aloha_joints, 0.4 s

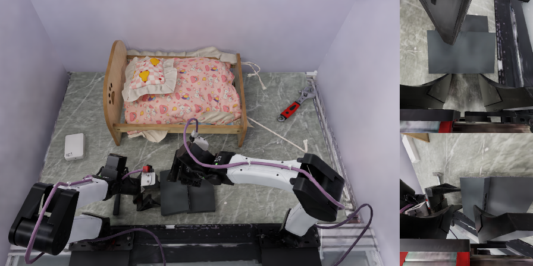R joints 62 94 58 -17 5 67, 176 65 98, 37 50 -79, 0 -85 -53, 52. L joints -13 74 13 -2 59 55, 148 132 24, 3 -89 -45, -100 -6 7, 73. Camera -173 19 969, 52 -3 -86, -2 -100 3
[-0.235, 1.288, 0.220, -0.033, 1.022, 0.952, 0.84, 1.085, 1.632, 1.007, -0.294, 0.090, 1.162, 0.61]

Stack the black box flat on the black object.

[-0.315, 1.273, 0.227, 0.064, 0.959, 0.823, 0.85, 1.066, 1.625, 0.951, -0.283, 0.084, 1.143, 0.60]
